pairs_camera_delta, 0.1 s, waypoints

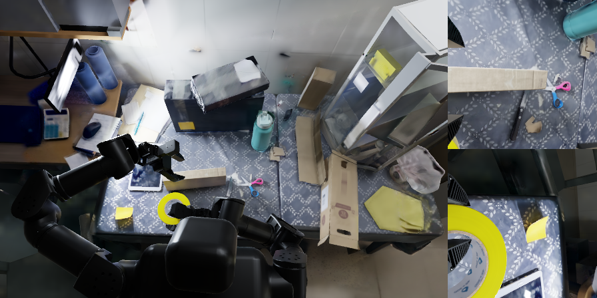R -223 298 1112, -75 23 62, 13 -87 48, 40. L -172 86 1123, 56 33 76, 10 88 -46, 75. Camera 1227, 2 -47 -88

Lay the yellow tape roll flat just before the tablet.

R: position x=-94 y=+5 z=+20 rotation rx=+0.7 ry=-3.4 rz=-5.3 grip=-40 | L: rotation rx=-0.2 ry=-0.5 rz=+0.1 grip=+1
